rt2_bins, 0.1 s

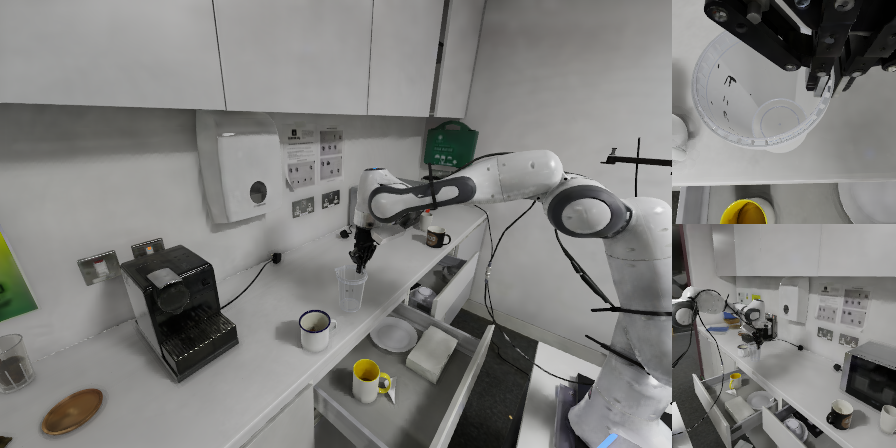R 689 123 147, 2 10 -99, -4 -99 -10, 8. Camera 247 785 628, 60 -71 -37, -76 -65 1

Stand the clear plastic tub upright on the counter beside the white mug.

0 129 128 126 128 128 128 254
